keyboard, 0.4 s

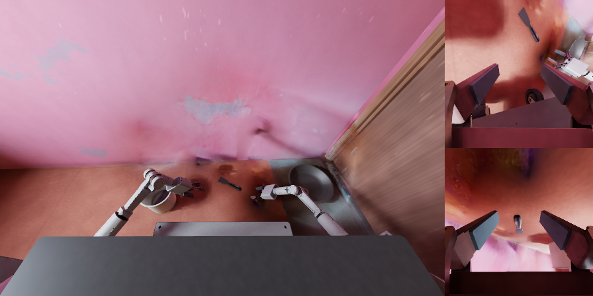R 214 989 424, -45 84 31, -56 0 -83, 68. L -137 800 344, 48 87 13, 84 -49 23, 69. Base. Camera 1085, 0 77 64, 100 1 0

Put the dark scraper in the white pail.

B 19 7 2.1
